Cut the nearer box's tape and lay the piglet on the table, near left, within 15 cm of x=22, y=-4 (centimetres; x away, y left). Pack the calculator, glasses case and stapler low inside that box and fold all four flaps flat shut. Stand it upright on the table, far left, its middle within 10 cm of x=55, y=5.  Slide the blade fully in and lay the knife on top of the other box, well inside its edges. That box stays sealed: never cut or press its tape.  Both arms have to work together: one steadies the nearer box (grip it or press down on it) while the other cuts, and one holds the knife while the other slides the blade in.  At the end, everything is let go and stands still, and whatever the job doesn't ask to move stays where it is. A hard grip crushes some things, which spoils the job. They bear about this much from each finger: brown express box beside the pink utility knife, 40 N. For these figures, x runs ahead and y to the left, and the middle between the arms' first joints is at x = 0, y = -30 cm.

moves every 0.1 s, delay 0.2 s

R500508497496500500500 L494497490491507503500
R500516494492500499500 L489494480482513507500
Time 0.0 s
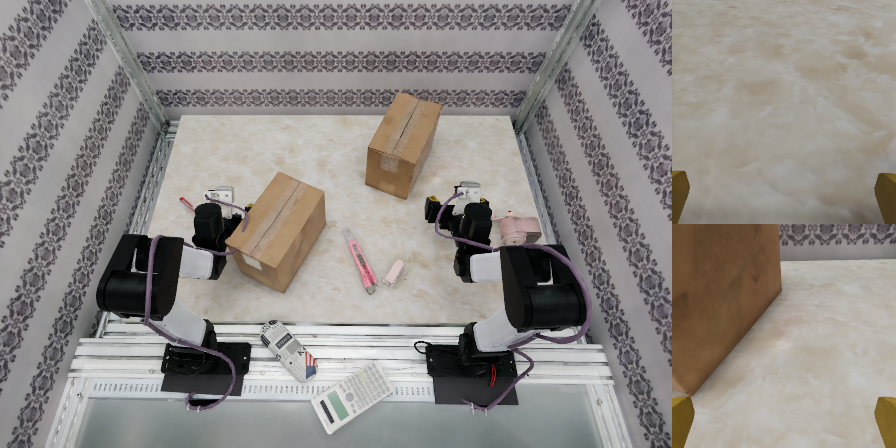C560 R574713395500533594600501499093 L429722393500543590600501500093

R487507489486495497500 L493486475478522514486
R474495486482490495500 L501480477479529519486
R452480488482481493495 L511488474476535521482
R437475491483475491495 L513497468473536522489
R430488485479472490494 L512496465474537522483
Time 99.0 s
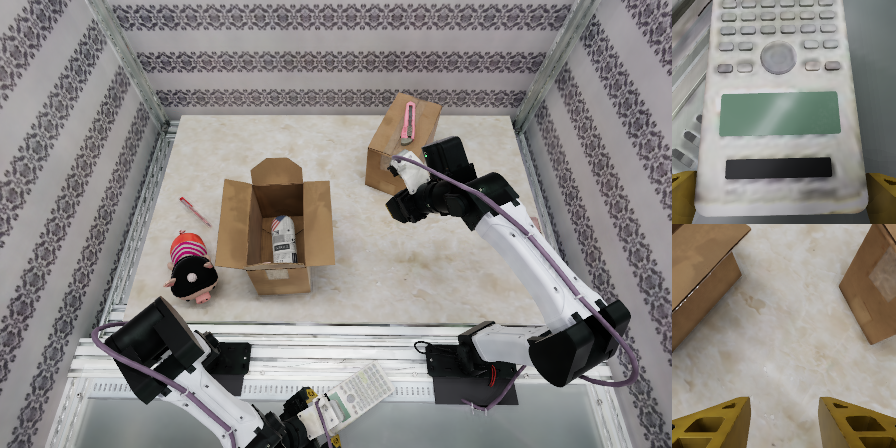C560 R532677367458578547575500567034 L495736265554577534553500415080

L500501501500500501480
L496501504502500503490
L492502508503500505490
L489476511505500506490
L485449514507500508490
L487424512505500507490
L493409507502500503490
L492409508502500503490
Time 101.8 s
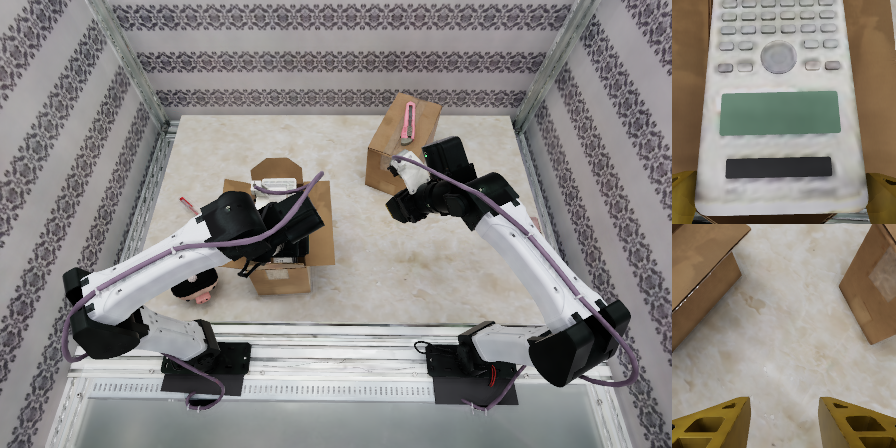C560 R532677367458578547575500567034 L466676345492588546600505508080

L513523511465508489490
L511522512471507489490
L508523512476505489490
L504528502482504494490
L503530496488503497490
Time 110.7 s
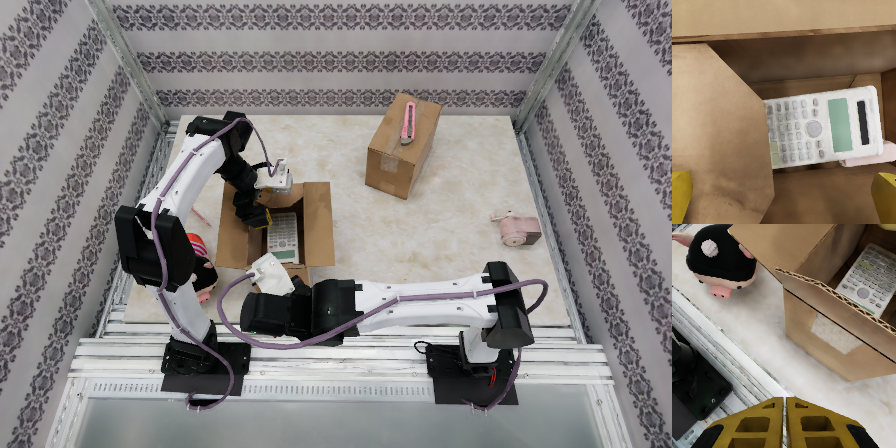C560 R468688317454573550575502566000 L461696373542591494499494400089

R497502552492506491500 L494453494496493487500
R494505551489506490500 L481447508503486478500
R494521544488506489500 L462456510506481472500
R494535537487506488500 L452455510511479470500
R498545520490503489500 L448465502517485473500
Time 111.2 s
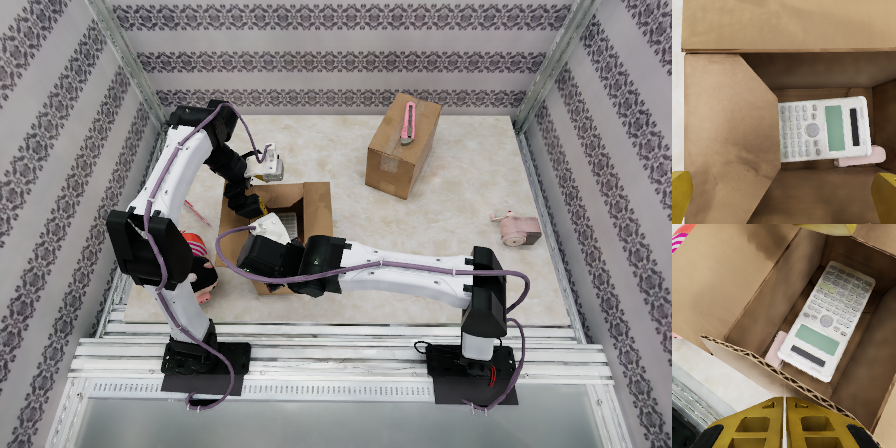C560 R467686339462577551583503556000 L457686376551586499508494400089

R500546509492502491500 L446477499520491477500
R507537499494500491500 L442498497519497483500
R511531497495500490500 L440511496517500488500
R505505491496497492500 L465510497510502492500
R500480487497495493500 L489507498502502492500
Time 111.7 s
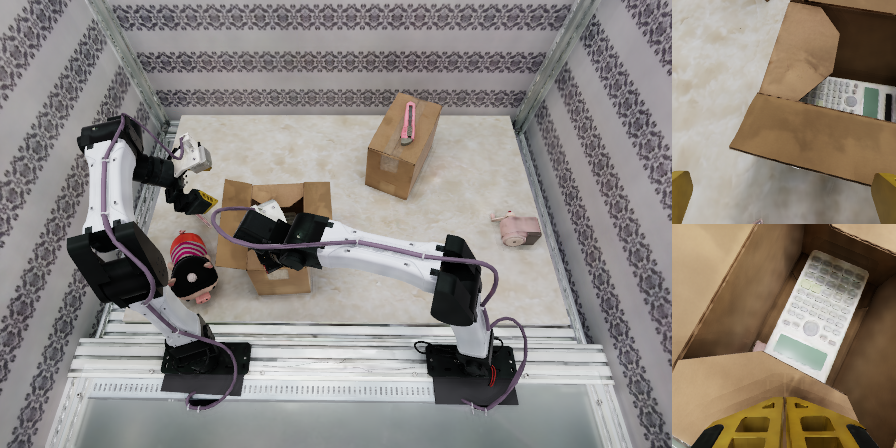C560 R466695347471584546586501551000 L424681377566569530533509406089

R500462491501481500500 L508501498499503492500
R502455495505468506500 L513497497498502492500
R520468498508458507500 L513497497497501492500
R527466504510453512500 L513498496496501492500
R529467508511453515500 L513498496496501492500
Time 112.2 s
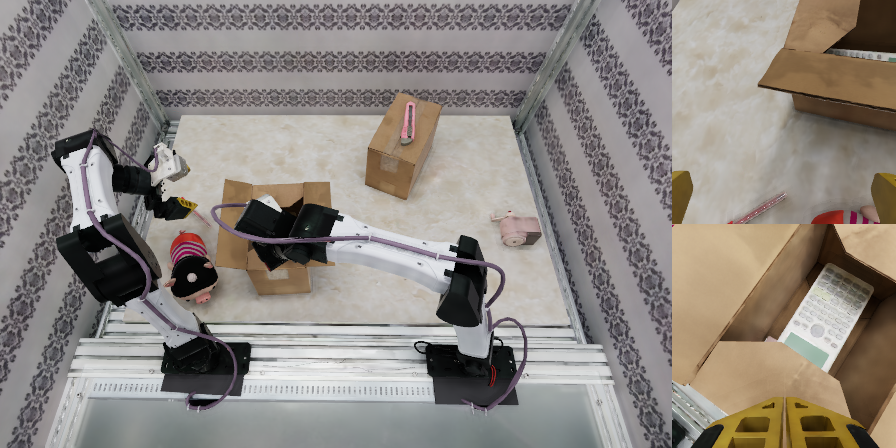C560 R467686345463583541576502565000 L417683378566567533533514407089

R525467506512452518500 L512498496496501492500
R530478504512456518500 L513498496496501492500
R539488504512461518500 L513498496496501492500
R554507503508476515500 L512498496496501492500
R563520503505489512500 L513498496496501492500
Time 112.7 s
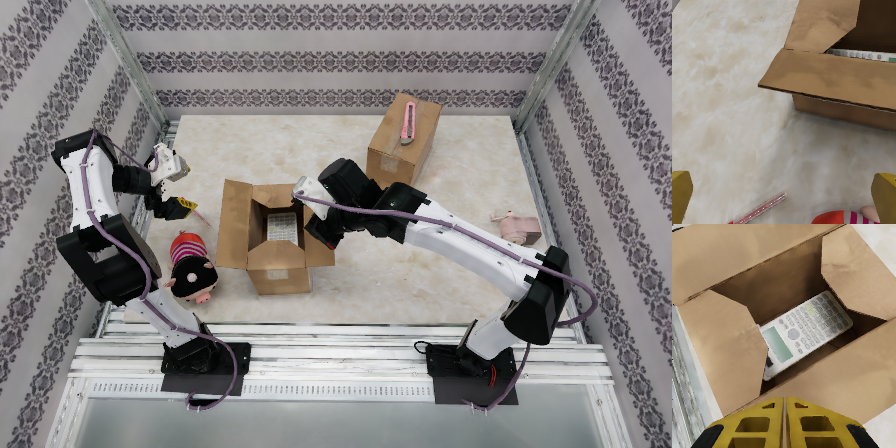C560 R490678353435572525537502593000 L417683378566567533533514407089

R539514497504493509500 L512498496496501492500
R512500495504493507500 L513498496496501492500
R490490495504491507500 L513498496496501492500
R489491495503492506500 L512498496496501492500
R491494495502494505500 L512498496496501492500
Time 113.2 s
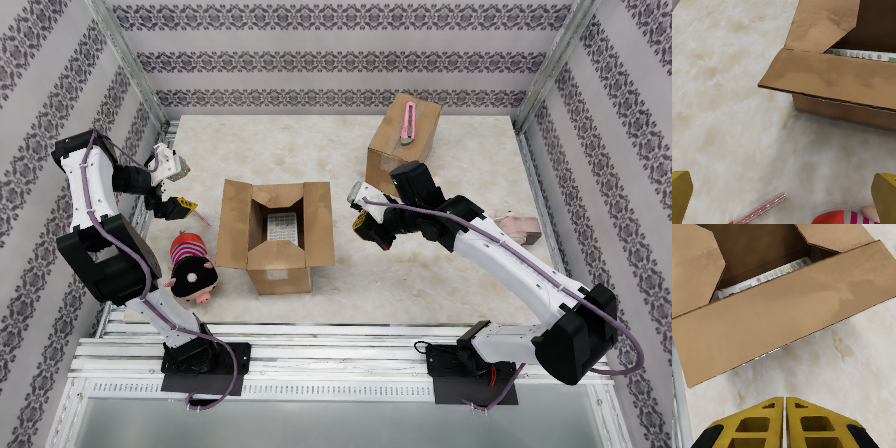C560 R508684355429566525534501594000 L417683378566567533533514407089

R492495496501495504500 L513498496496501492500
R493496495501495503500 L512498496496501492500
R494497495500495503500 L512498496496501492500
R494496495500495503500 L512498496496501492500
R494496495500495503500 L513498496496500492500
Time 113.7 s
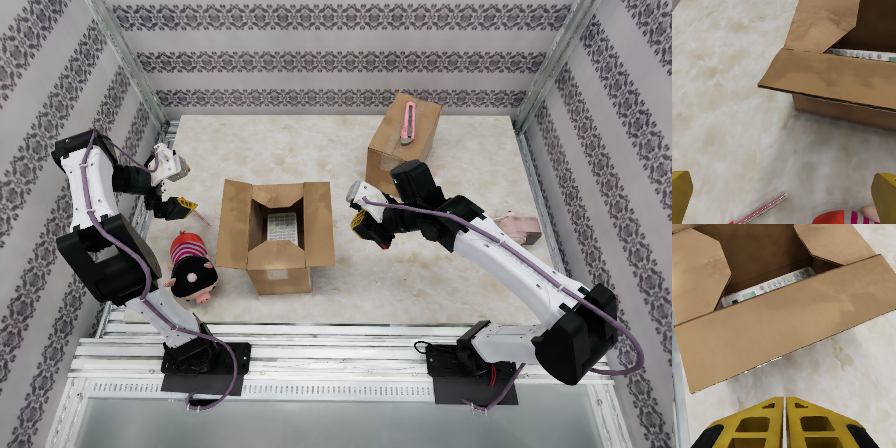C560 R507684355428565524532500595000 L417683378566567533533514407089

R494497495500496503500 L513498496496500492500
R494497495500496503500 L511499497496500493500
R494497496500496503500 L510498497496500494500
R494497496500496503500 L509498497496500494500
R494497496500496503500 L509498497496500494500
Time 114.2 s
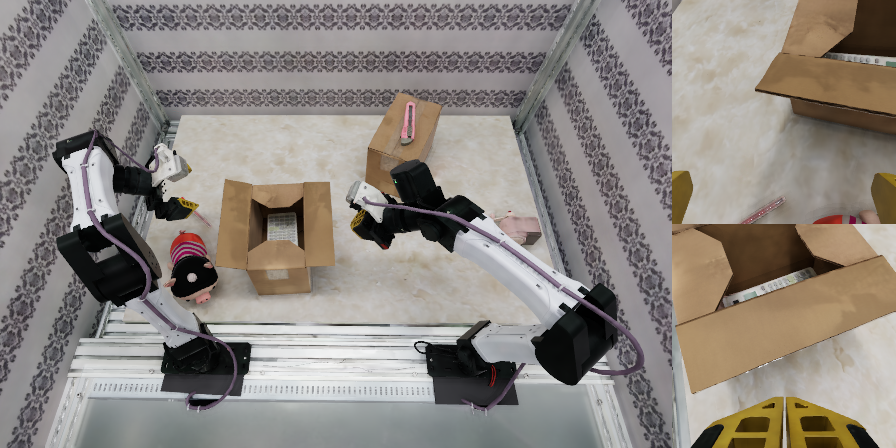C560 R507684355428565524532500595000 L418683378568566533533514406089

R494497496500496503500 L509498497496500494500
R494497495500496503500 L509498497496500494500
R495497496500496503500 L509498497496500494500
R496498497500497502500 L508499498497500495500
R497499497 L506499499497500496500
R498500498 L506500499497500496500
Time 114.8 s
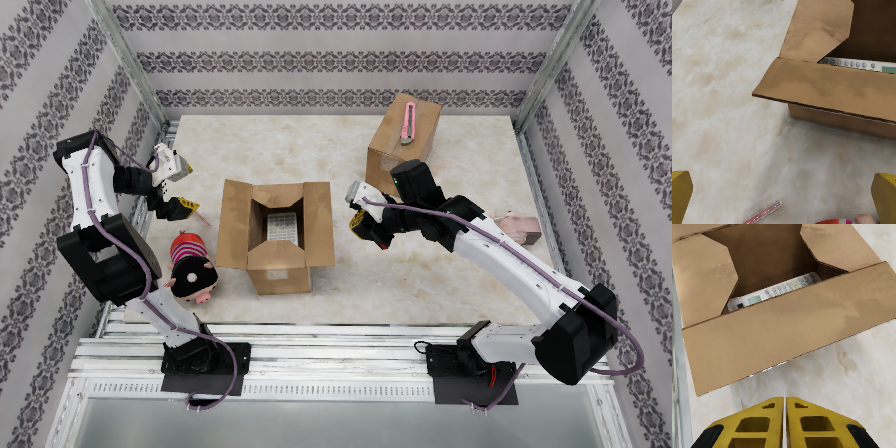C560 R506683354426563522530501595000 L419683377569565533533512406089

R498500498 L505500499497500496500
R498500498 L505500499497500496500
R498500498 L505500499497500497500
R498500499 L505499499498500497500
R498500499 L505499499498500497500
R494518501502501502500 L506524502494499494500
R489536503504503503500 L508548506491499492500
R479539498501503501500 L522546506490498492500
R470525499499504499500 L533529508493498495500
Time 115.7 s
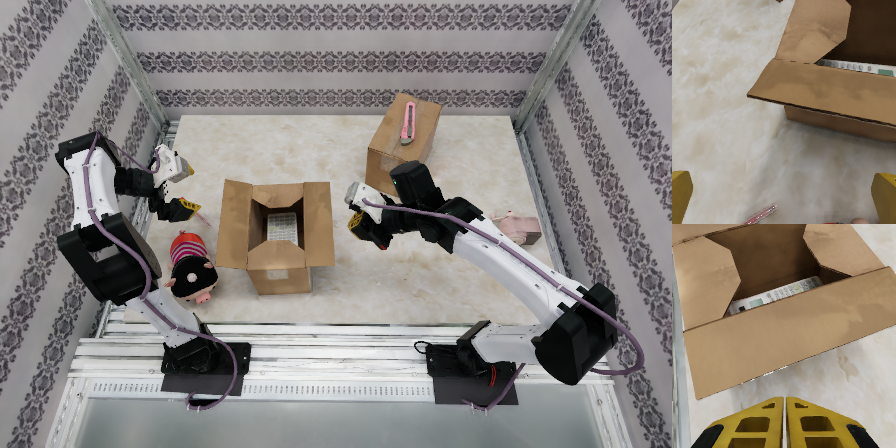C560 R505686354425562522528501596000 L420686376571564530533508406089

R469498504500504499500 L533497507498498498500
R477487506499505497500 L527475506501497499500
R480474510500507496500 L520464507502495503500
R480472509499507493500 L520461509502494506500
R477488505496506488500 L526469513502495510500
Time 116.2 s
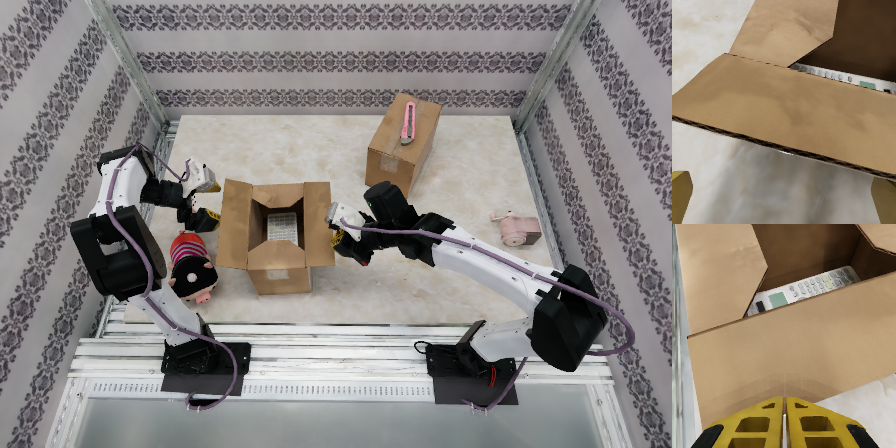C560 R494690350425563519526501597000 L432695375575563520532493406089

R476504503494507483500 L528479514502494514500
R473518502493507479500 L530491515501494518500
R471523502493506477500 L531499517502494520500
R469529504494506480500 L531508518503495518500
R470533505496505483500 L529514518505496516500
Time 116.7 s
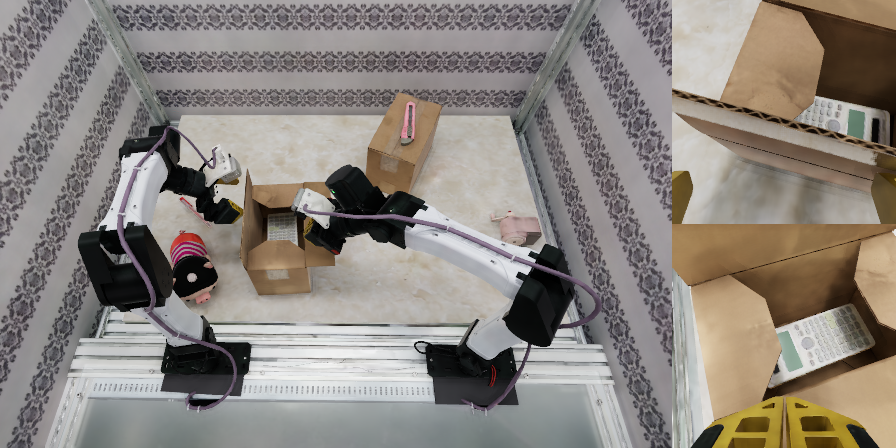C560 R481685350431570517525500597000 L445690376567572517531493405089

R484538504497505488500 L518519514506496510500
R494538504498505492500 L508523510505496505500
R505529502498505492500 L499518503502496503500
R509525501498505492500 L497518497496497504500
R514500501498505492500 L493498492493497504500
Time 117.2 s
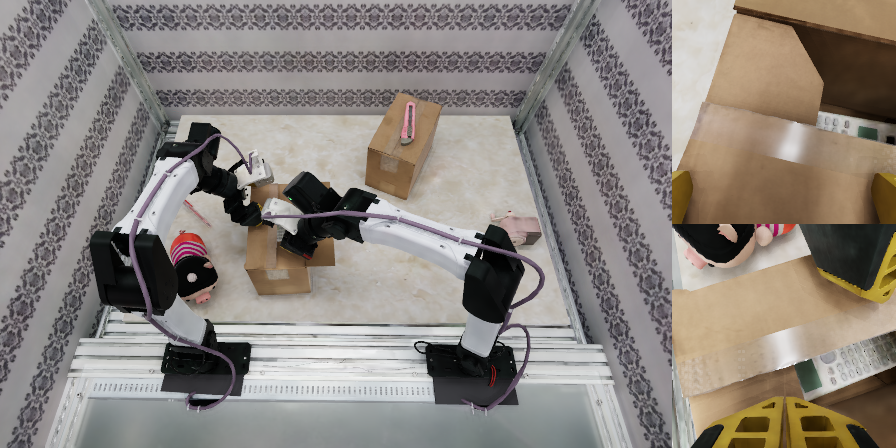C560 R470694350441579514525502597000 L456695378558579517530499404089

R519481501498505491500 L489479488490497504500
R537468506498510493500 L483459486491493504500
R551460513500515496500 L480443489497489504500
R573470514500519496500 L484450487500472504500
R585476515500522496500 L491461482500455504500
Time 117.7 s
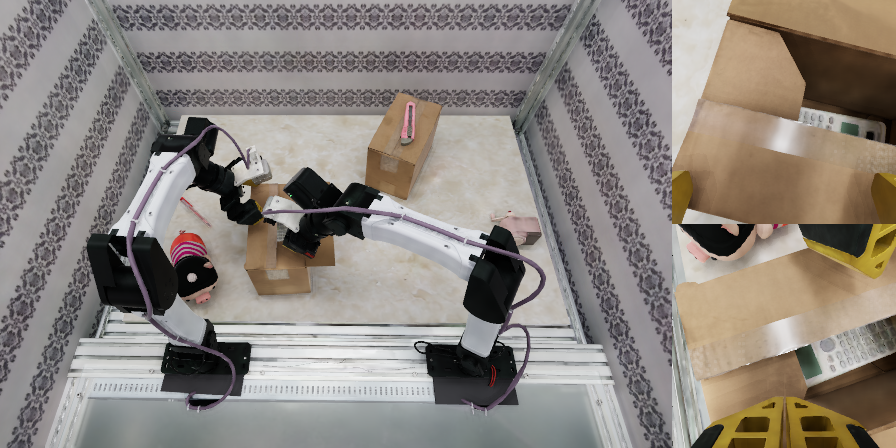C560 R474690349444581513527503596000 L455689375557581514531495405089

R590487511498523494500 L501473474501443503500
R588494510497522493500 L508482475503437502500
R586496509496521492500 L508491481504433502500
R586497507496521492500 L504493487506430501500
R585495505496520493500 L503492489508429500500
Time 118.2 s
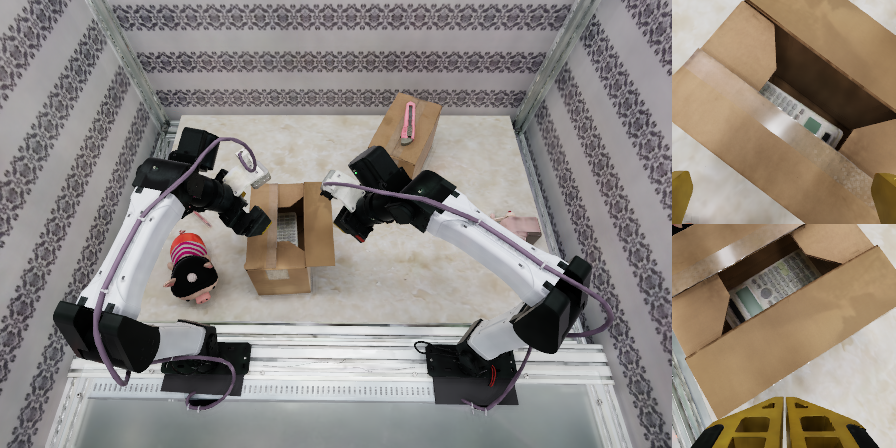C560 R503677355447580528549502587000 L457679360540586532570494429089

R585496503496518493500 L503489487511428499500
R583495504496518494500 L505487483511429498500
R580495503496517495500 L506486479511429498500
R552498499496511497500 L516484480512429492500
R525498495497505498500 L523483478514429485500
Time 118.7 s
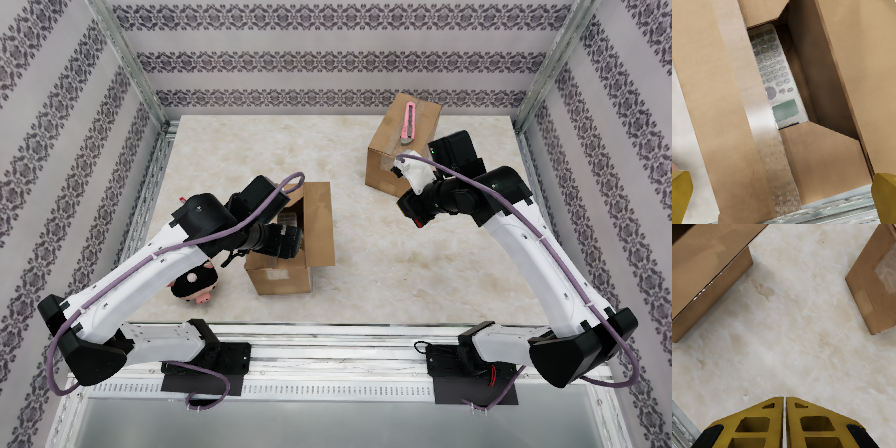C560 R540671364462581544575500566000 L468682345504590544599501489089

R504498492 L527484475513436476500
R501498492 L530485473512444469500
R501498493 L519485483512458473500
R501498493 L507485497511471482500
R501498493 L498486509509481490500
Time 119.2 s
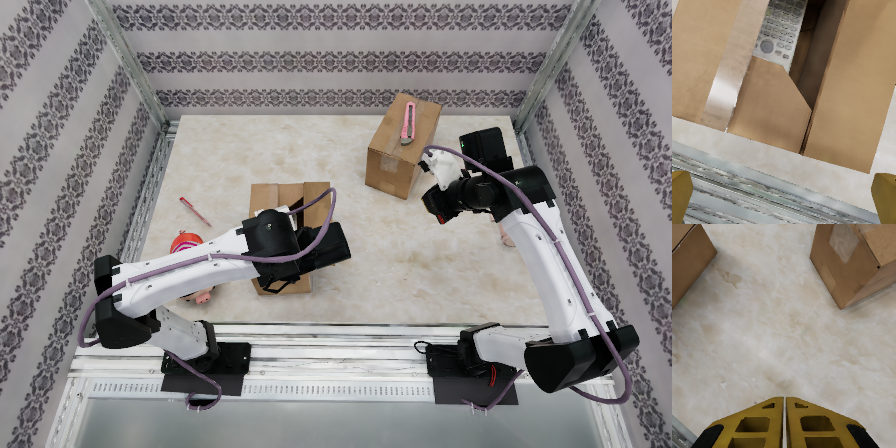C560 R547672364465582546579499561000 L480682333493589545590486541089

R501498493 L497486512509488494500
R501498493 L498486512509492497500
R501497494 L498486512509494498500
R501496496 L498486512508495498500
R500496497 L498487512508496499500
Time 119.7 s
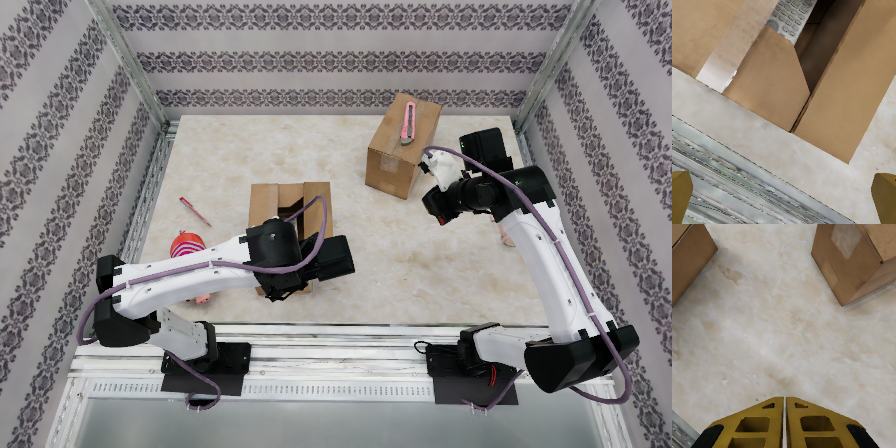C560 R547672363466583544579500561000 L481681331494589545580477555089

R500497498 L498487512508496499500
R500498499 L498487512508496499500
R500497499 L498487512508496499500
R500497499 L498487512508496499500
R500497499 L498488512508496499500
R500497499 L497489511508497499500
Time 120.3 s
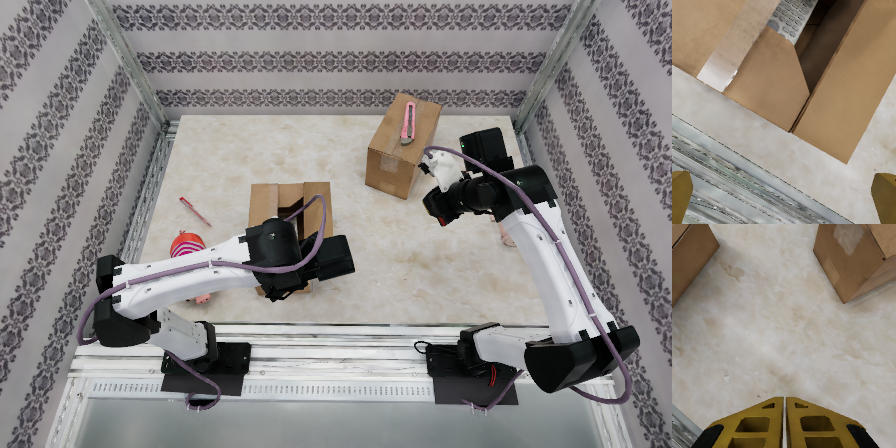C560 R547672363466583543579500562000 L481681331495589546579476556089

R500497499 L497493509506498500500
R500497500 L497494508505498501500
L497495507505498500500
L497495507504498500500
L498495506504498500500
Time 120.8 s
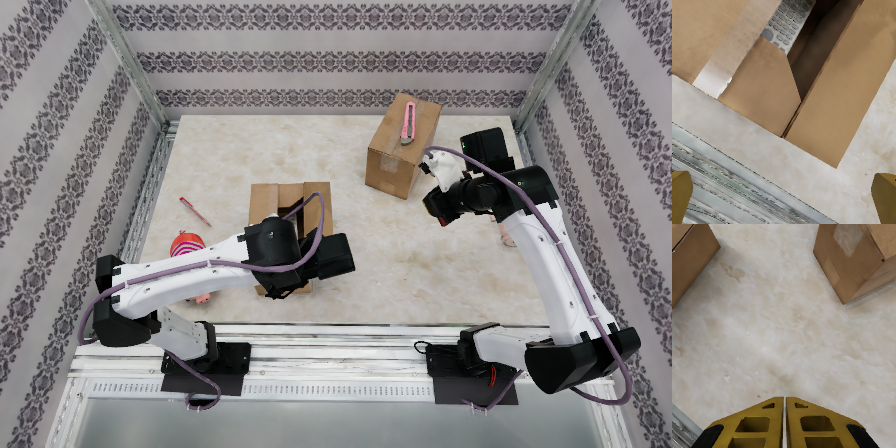C560 R547671363465583544579500562000 L481679332495587548578474556089

L498495506504499500500
L498495506504499500500
L498495506504499500500
L498495506504499500500
L498495506504499500500
L498495505504499500500
L498496504
L499497503
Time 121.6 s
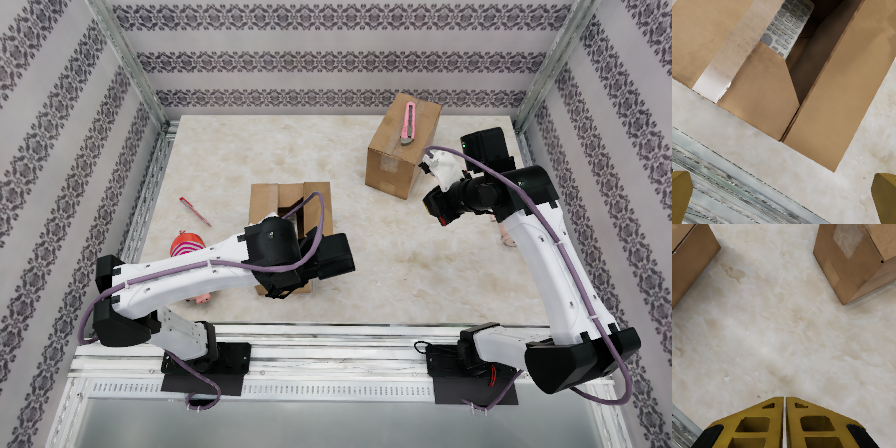C560 R547671363465583544579500562000 L481679333494586550578473556089

L499498502
L499498501
L500498501
L508500521500513513500
L516502542500527526500
L523505558500533535500
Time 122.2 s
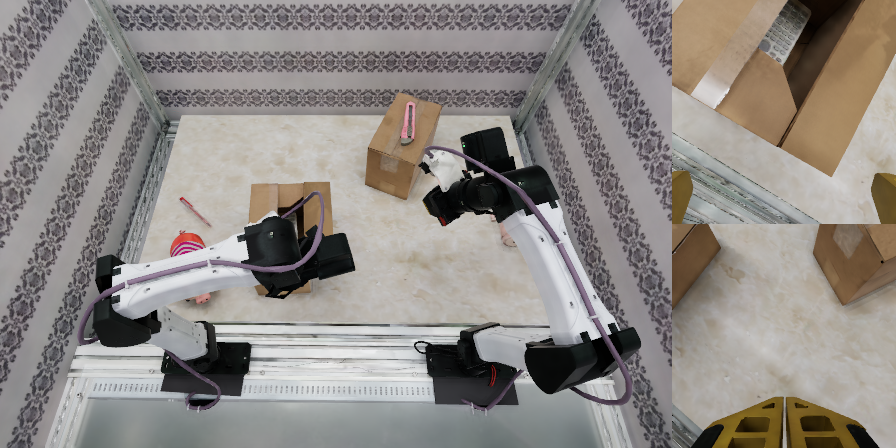C560 R547671363465583544579500562000 L481678334493586551578473556089

L525508561500536538500
L529507560499535535500
L530504560500533532500
L526516551498527527500
L522528542496521525500
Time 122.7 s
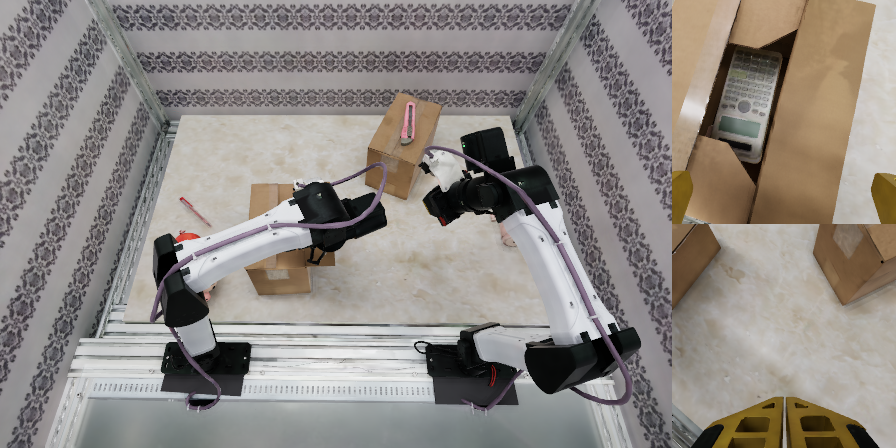C560 R547671363465583544579500562000 L488682355476581554595510528089

L516543526493514520500
L514552516493508516500
L501539508495505509500
L488526504498504504500
L476513501499503503500
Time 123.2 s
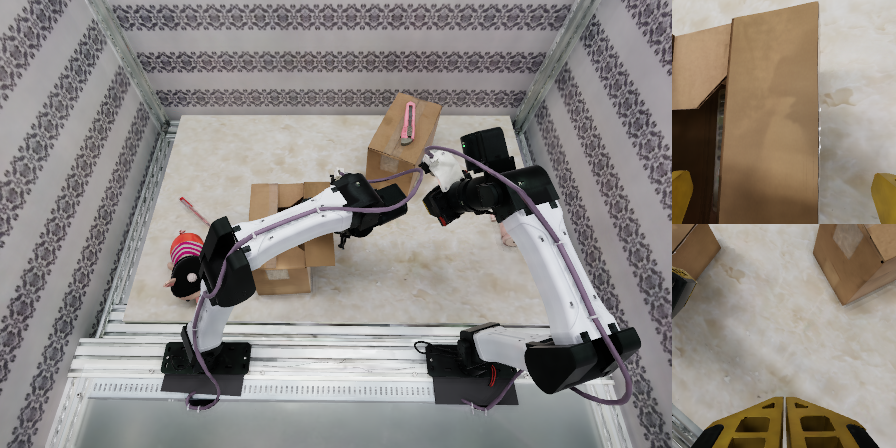C560 R547671363465583544579500562000 L494696367463576552592539508089

L472499499500502501500
L475474498502502498500
L477459497502503498500
L480453498501503499500
L479450499501503500500
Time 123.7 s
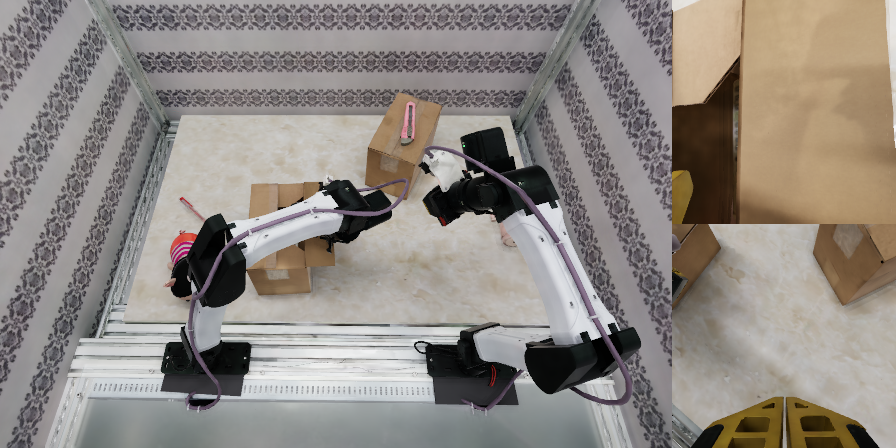C560 R547671363465583544579500562000 L484699366459576550589544506089

L471455499502503499500
L463461497503503498500
L458473496502503499500
L457486496500503502500
L464504498500503502500
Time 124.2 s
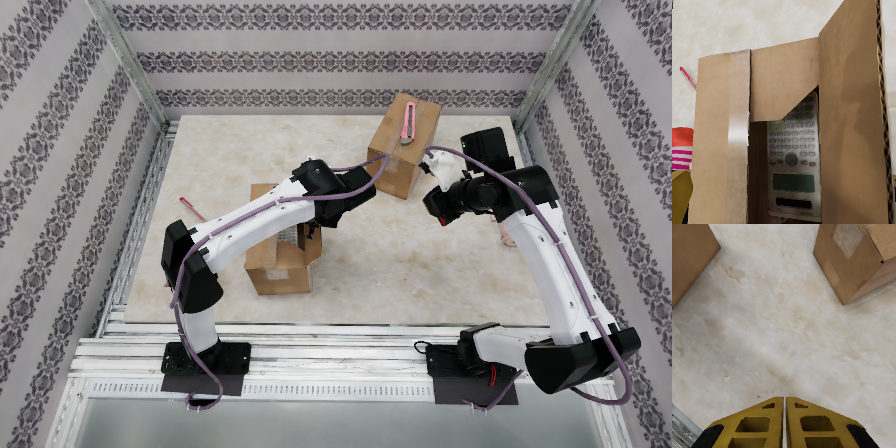C560 R547671363465583544579500562000 L474682367464577553592538508089

L472516501501503500500
L481524502502503498500
L489526504504502497500
L496526504504502497500
L499527503503502497500
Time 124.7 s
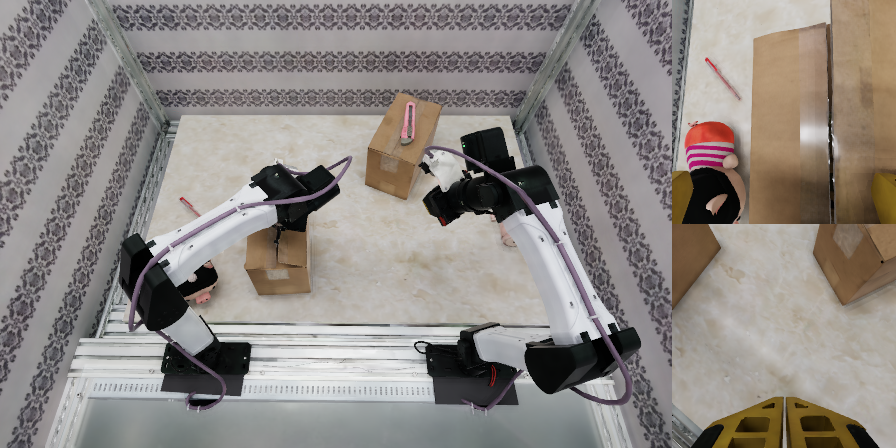C560 R547671363465583544579500562000 L461687365460576550590543507089

L498517500501502498500
L494514496498501502500
L496493494497498502500
L498473491497494500500
L513467476504481487500
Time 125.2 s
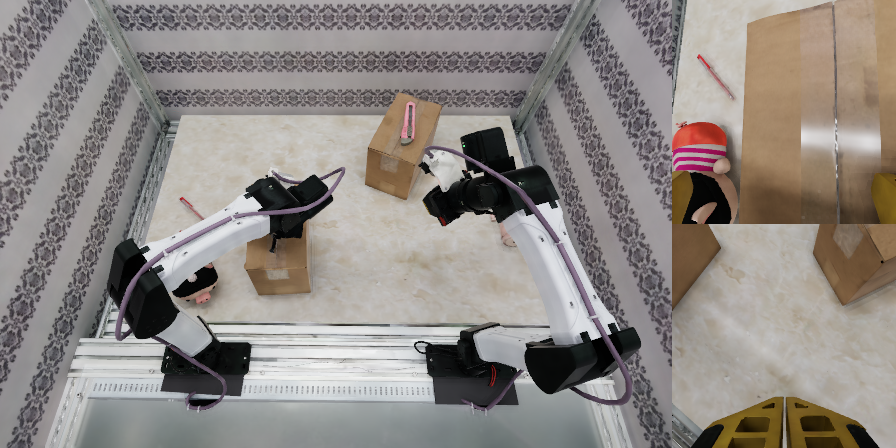C560 R547671363465583544579500562000 L459691365461576552591541508089

L529469462513469473500
L539487442514463460500
L545498433514460450500
L541500431509466450500
L536495431505473452500
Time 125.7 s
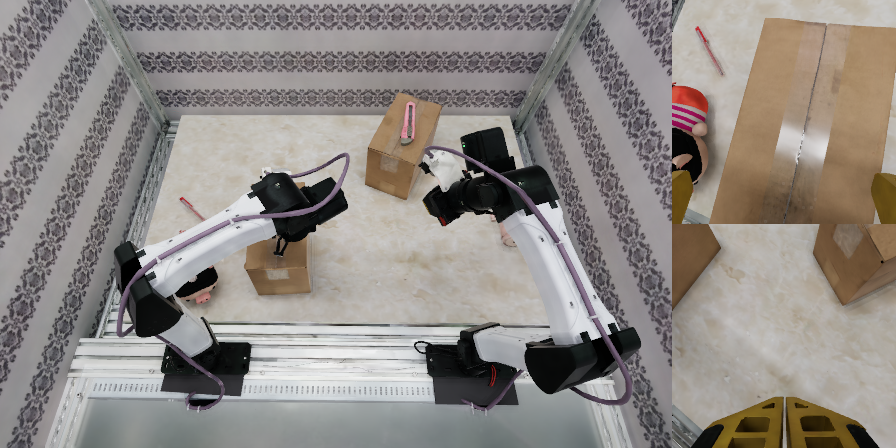C560 R547671363465583544579500562000 L469680355468578554593515533089

L519497451500481467500
L506503472497487481500
L498508488496491492500
L496508492496495497500
L496507492496498498500
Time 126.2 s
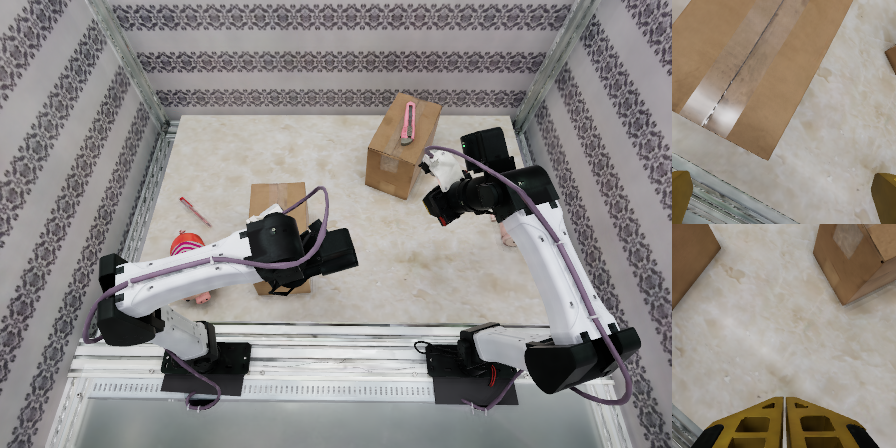C560 R547671363465583544578500562000 L481676337492583556579471553089

L496507493497499499500
L496507493497500500500
L496507493497500500500
L497506493497500500500
L497506493497500500500
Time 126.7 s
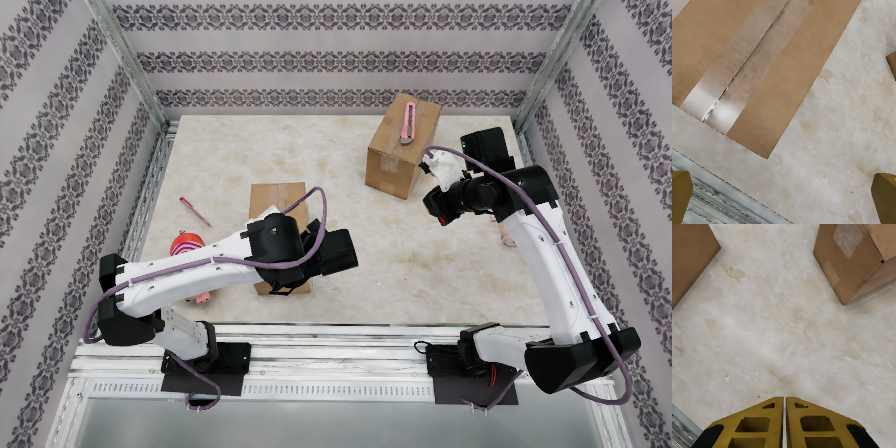C560 R547671363465583544578500562000 L481677336492583555577470556089

L497506493497501500500
L497506493497501500500
L497506493497501500500
L497506493497501500500
L497506493497501500500
L497506493497501500500
L497505494497501500500
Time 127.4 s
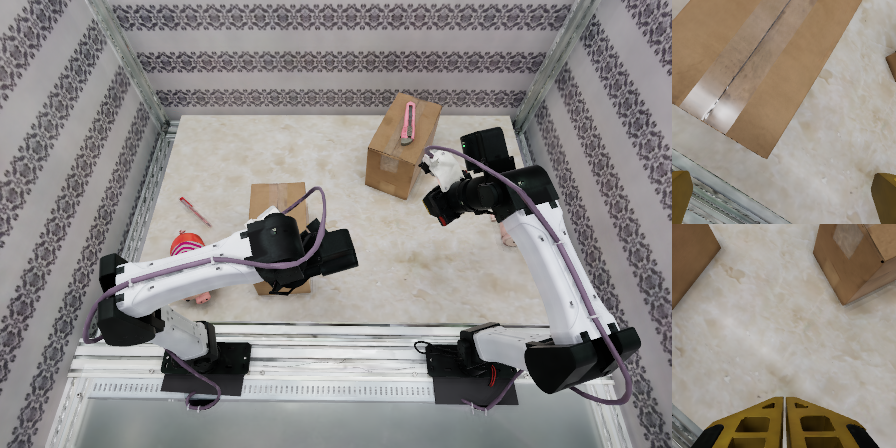C560 R547671363465583544578500562000 L481677336492583555577470557089

L498502496
L499500497
L500500498
hold
hold
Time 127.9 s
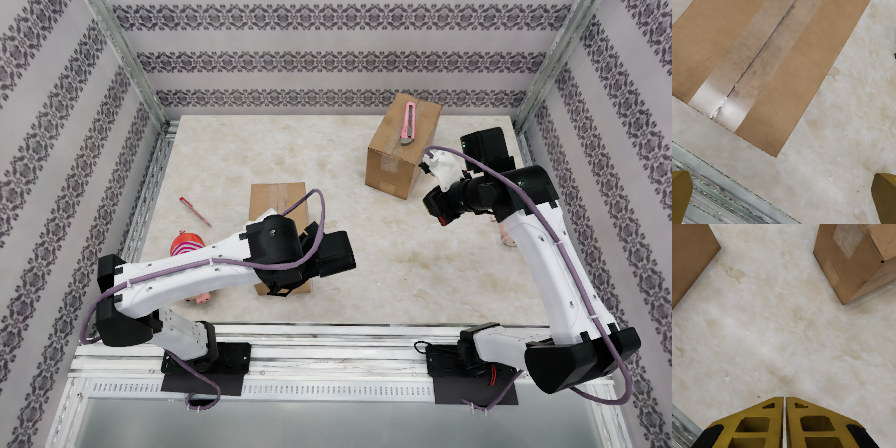C560 R547671363465583544578500562000 L480678335492584553577471557089

L500517498496500506500
L501534497492501513500
L504551498490500519500
L509562499489501521500
L510566502491501516500
L512565504494501509500
L506555509497502504500
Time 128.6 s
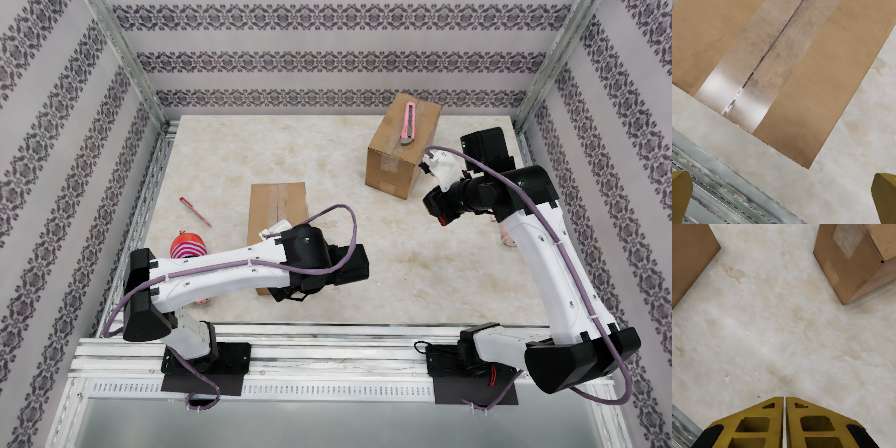C560 R547671363465583544578500562000 L480695334473585544580495559089

L501547515499503502500
L495531522499502501500
L492517527499501501500
L495507532500498500500
L497503534500496500500
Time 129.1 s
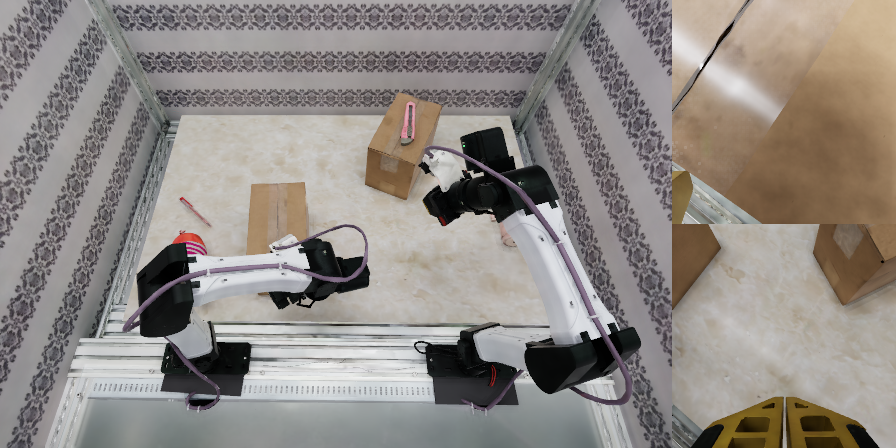C560 R547671363465583544578500562000 L476710337467585541580502561089

L499503539500494501500
L499502545500492502500
L499501552501491502500
L497501555502490502500
L495500555502490502500
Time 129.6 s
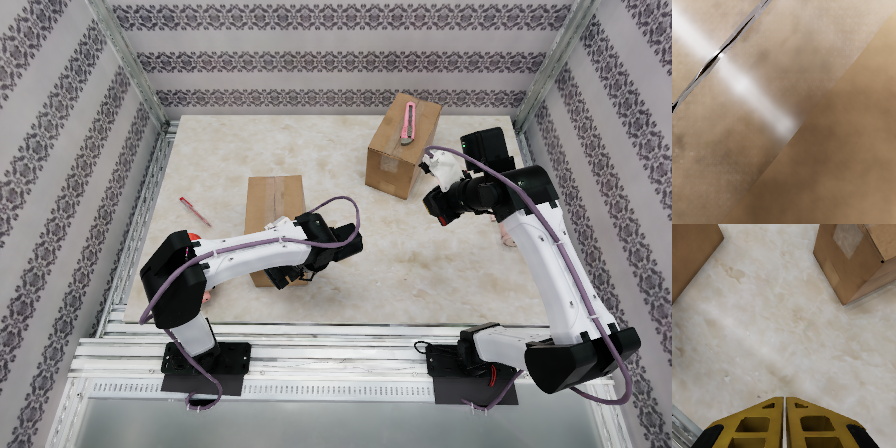C560 R547671363465583544578500562000 L473712349463586535572502570090

L493500556502489503500
L489499555502489504500
L486500554501489504500
L482500553500491505500
L479501553500492505500
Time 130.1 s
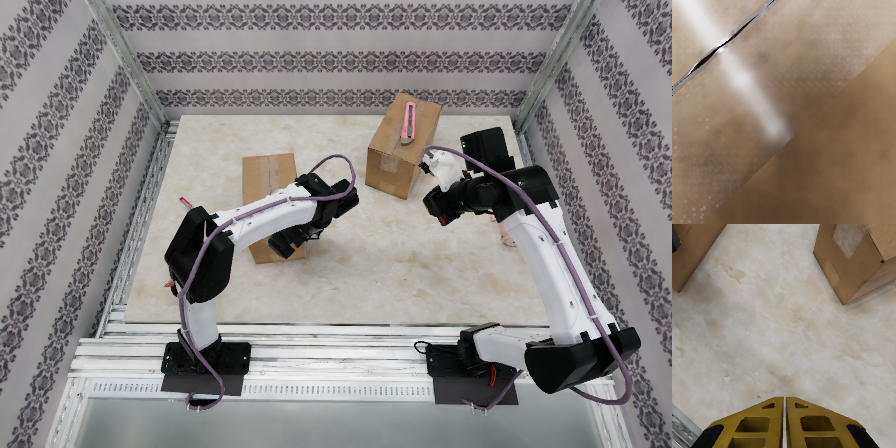C560 R547671363465583544578500562000 L471712369459587527557501582090

L476502552500496506500
L473503551500499506500
L469503549500502506500
L466504549500503506500
L464504549500504505500
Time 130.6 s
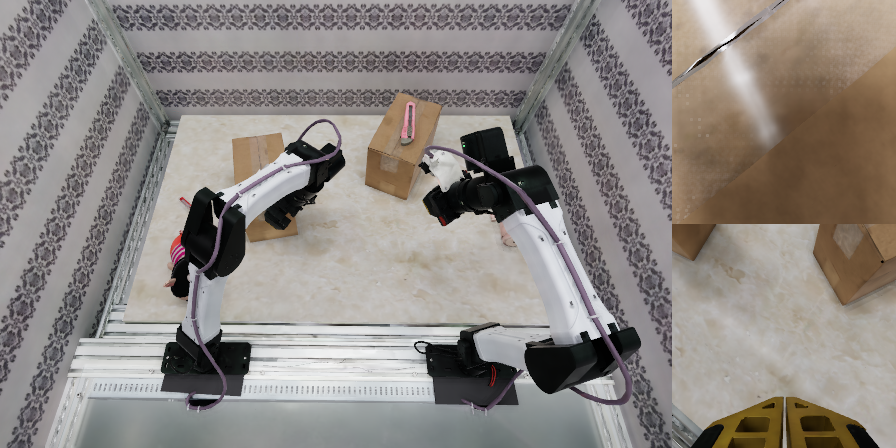C560 R547671363465583544578500562000 L463711388456587522546501589090

L464504551501504505500
L464504551502504505500
L463505551502504504500
L462505551502504504500
L461505550503504504500
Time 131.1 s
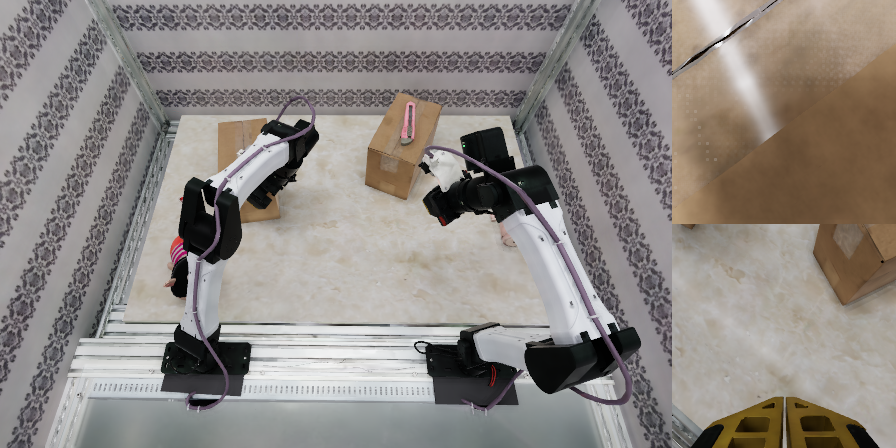C560 R547671363465583544578500562000 L451711400455587520546503589090

L462506546503503504500
L464506542503503504500
L467506540503502504500
L468505538504501503500
L476506529503500503500
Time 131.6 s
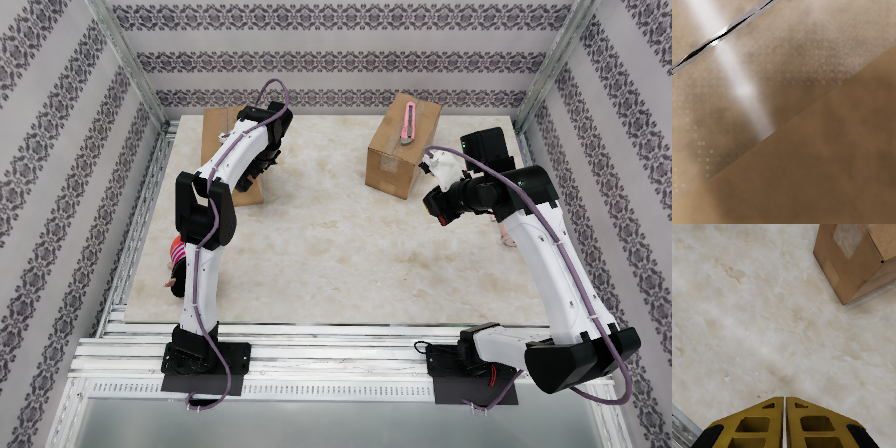C560 R547671363465583544578500562000 L437711413456587520546503589091

L483506520503499503500
L503504508503500503500
L519501500503501503500
L533496489502506503500
L543490479502511502500
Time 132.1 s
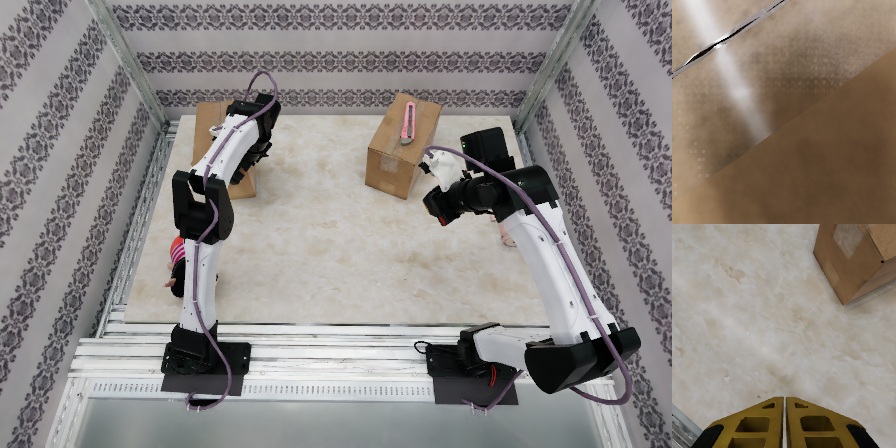C560 R547671363465583544578500562000 L434711417456587521545502589091

L544477464501521501500
L539461458504527498500
L533453454504530497500
L532454454503532495500
L534462452501534496500
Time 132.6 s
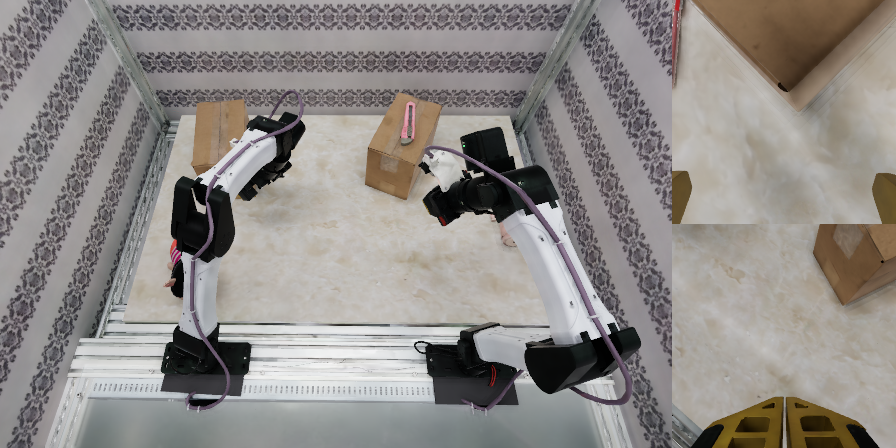C560 R547671363465583544578500562000 L448705398459588525565508576091

L535470449498535497500
L535472448497535497500
L534471446496534497500
L531471442495534498500
L528472438494534499500
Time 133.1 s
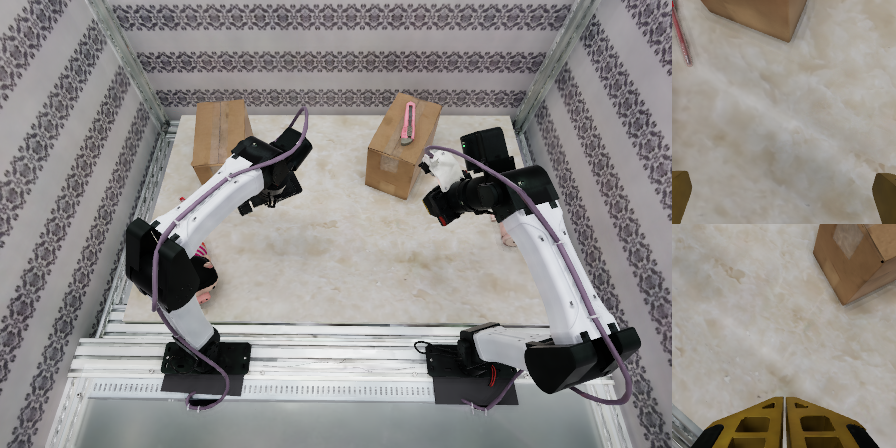C560 R547671363465583544578500562000 L460690375477589539590504544091

L530471441496533498500
L531471444498531497500
L522480464498522498500
L513487483499512498500
L507491498500506498500
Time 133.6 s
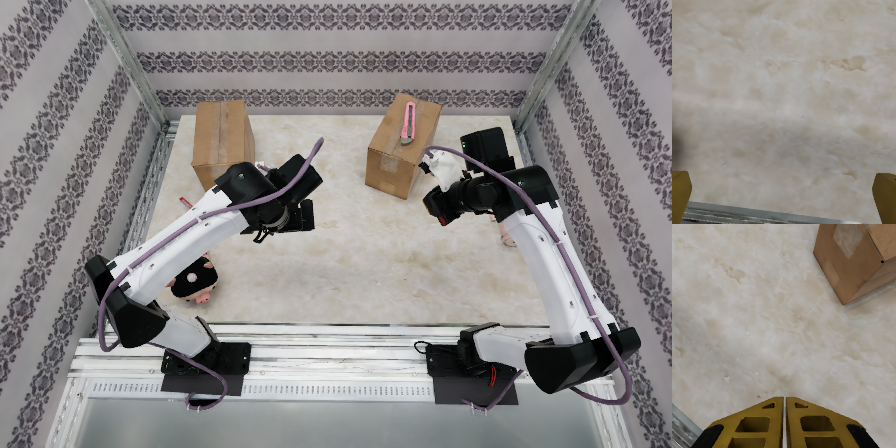C560 R547671363465583544578500562000 L471680354494591541600502508091

L506492502501504498500
L507492503502503498500
L507492504502503497500
L507491504502503497500
L507491504502503497500
